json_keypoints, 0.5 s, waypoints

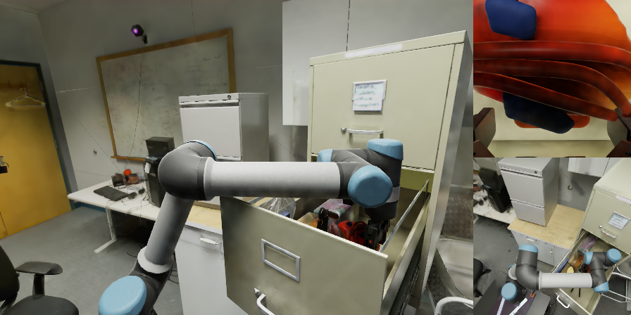R 406 -564 229, 0 -1 -100, 97 -24 0, 85. Camera -253 -547 645, 82 52 -24, 53 -85 -5
{"arm": {"points": [406.3, -561.8, 348.9, 355.1, -551.1, 228.9, 456.8, -576.1, 229.0]}}

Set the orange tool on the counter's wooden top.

{"arm": {"points": [404.5, -563.6, 347.2, 355.5, -551.4, 227.3, 453.6, -575.2, 227.2]}}
